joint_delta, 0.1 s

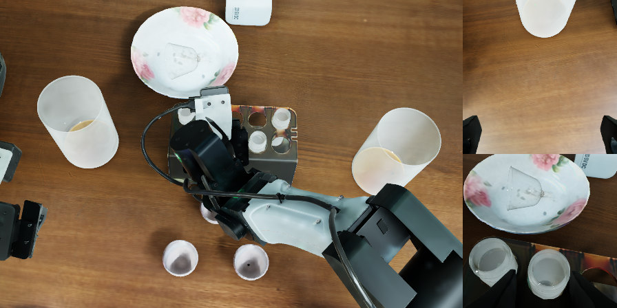R joints 45 104 49 17 32 21, 375 10 95, 84 13 -53, 16 -99 2, 38. L joints 18 47 51 -67 15 27, 193 269 195, 48 -11 -87, -22 -97 0, 87. Camera 4 3 856, 38 -4 -92, 1 -100 4

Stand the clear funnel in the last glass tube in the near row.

R503457518454498491499 L436564546510488395501
